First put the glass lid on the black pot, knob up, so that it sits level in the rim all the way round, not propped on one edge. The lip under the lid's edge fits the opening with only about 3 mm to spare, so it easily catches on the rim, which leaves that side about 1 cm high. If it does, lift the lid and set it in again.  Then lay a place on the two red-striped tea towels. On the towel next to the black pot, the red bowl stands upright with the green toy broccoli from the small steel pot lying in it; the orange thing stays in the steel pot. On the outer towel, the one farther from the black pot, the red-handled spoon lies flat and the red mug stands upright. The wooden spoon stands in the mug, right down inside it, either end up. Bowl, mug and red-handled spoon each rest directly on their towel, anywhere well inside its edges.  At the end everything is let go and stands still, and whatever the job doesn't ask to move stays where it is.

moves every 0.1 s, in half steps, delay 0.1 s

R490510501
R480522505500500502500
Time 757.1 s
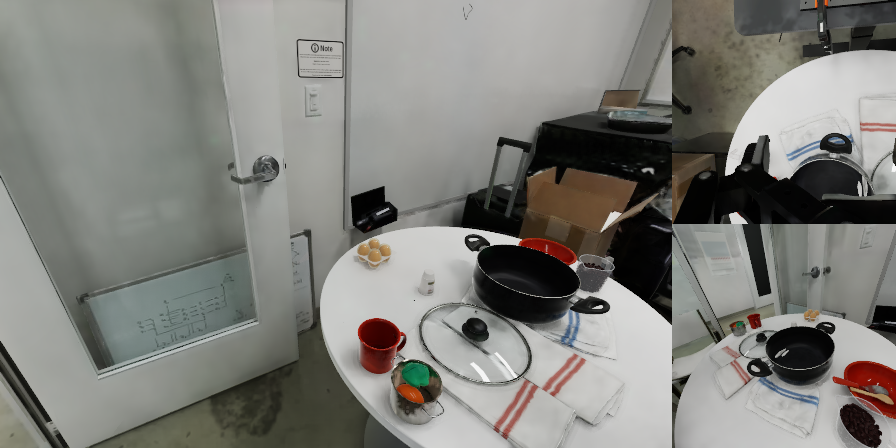C528 R655523369534594494421526445084e696433275

R453554511501500506500
R428582517501500510500
R402612520502502512500
R386630523502502514500
R378638526500502514500
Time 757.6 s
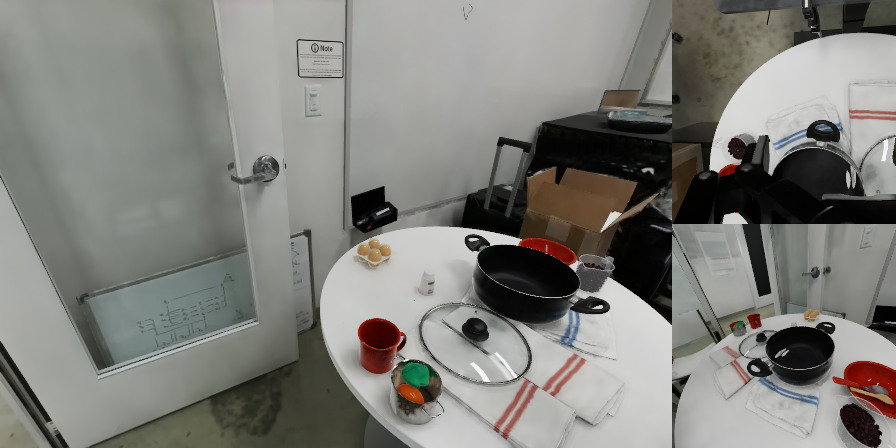C528 R643537372529596497421523444084e691433283

R377640528500502516500
R375640530500502516500
R375636530500504516500
R371634533500504516500
R368634535498502516500
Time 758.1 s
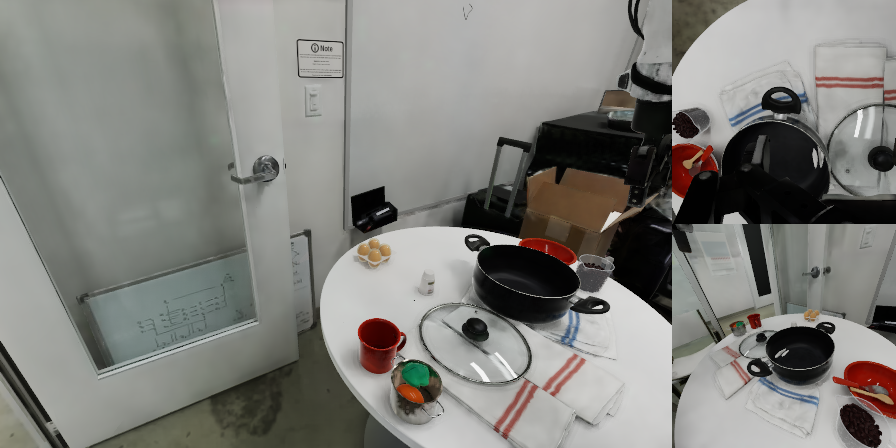C528 R622563376520598499419516443084e677436302

R366636538498502516500
R364638540498502516500
R365640542500502516500
R365640542500502516500
R367638544500502514500
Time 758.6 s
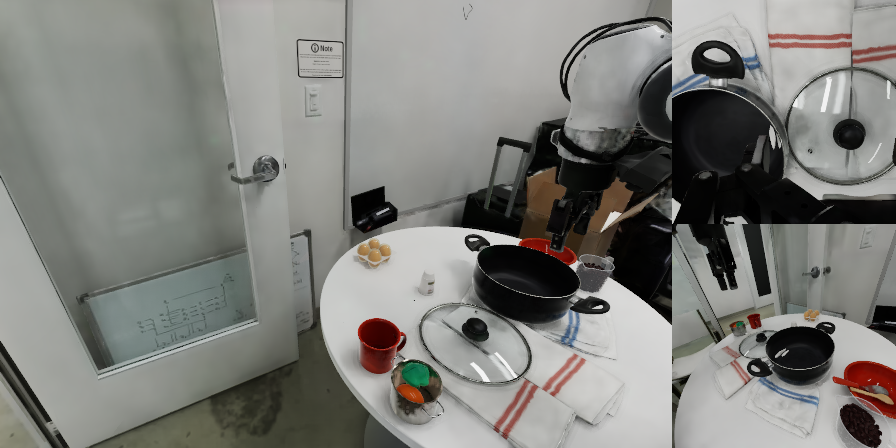C528 R600588380509600499419507442084e661447321

R369636543502500514500
R385618543502500512500
R399602539503500510500
R422576536503500508500
R438554533505500505500
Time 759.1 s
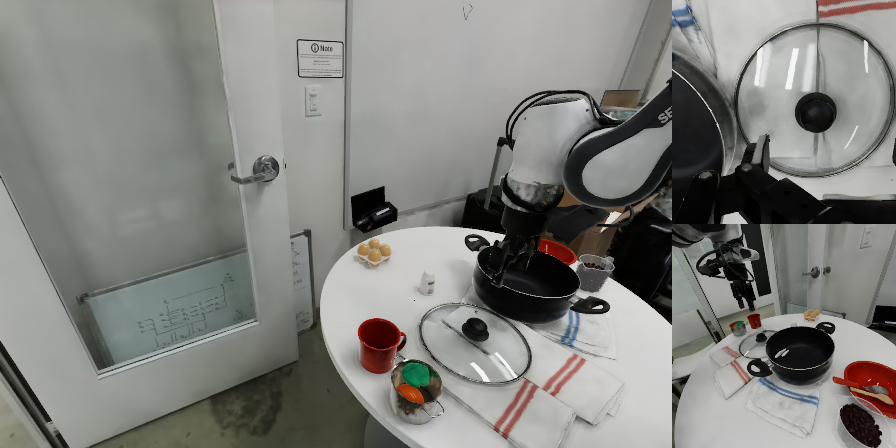C528 R582610384502600498419501442084e649463333

R458532528505500505500
R469516523
R479506519
R484500514
R486498512
